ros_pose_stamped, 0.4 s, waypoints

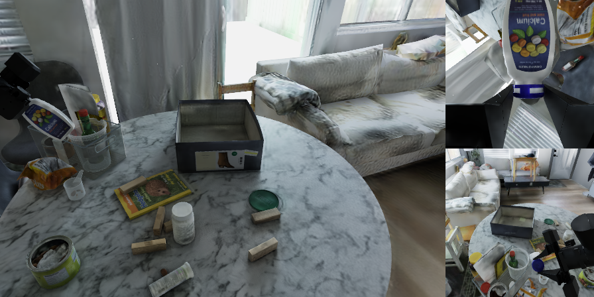R 378 254 272, 63 45 -64, -77 25 -59, 35. Camera 136 -510 565, 69 46 -56, 57 -82 2
pose: {position: {x: 0.3781, y: 0.2540, z: 0.2719}, orientation: {x: -0.610, y: 0.667, z: -0.051, w: 0.424}}
gripper: {position: 0.0347}

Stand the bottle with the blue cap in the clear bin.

pose: {position: {x: 0.4319, y: 0.3248, z: 0.2898}, orientation: {x: -0.446, y: 0.757, z: 0.089, w: 0.469}}
gripper: {position: 0.0000}
